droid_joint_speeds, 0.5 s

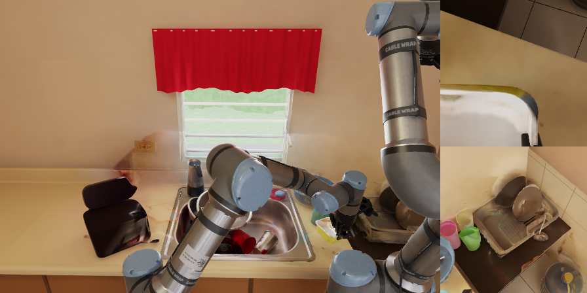R joints -95 -71 -57 -113 71 30, 289 -558 712, 43 -37 -82, -65 -76 0, 87. L joints -152 -127 -80 -55 99 8, 275 -389 91, 21 -6 -97, -91 -37 -18, 4. Camera -640 66 875, 92 2 -40, 2 -100 0

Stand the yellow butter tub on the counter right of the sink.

[0.00, 0.00, 0.00, 0.00, 0.00, 0.00, 0.00, 0.00, 0.00, 0.00, 0.00, 0.00, 0.00, 1.00]
